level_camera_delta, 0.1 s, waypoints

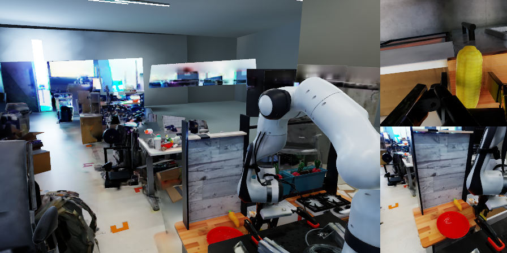R 350 744 983, 2 100 0, -98 2 -21, 55. Camera 763, 0 22 98, 100 0 0

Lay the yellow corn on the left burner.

R498501500500497502499
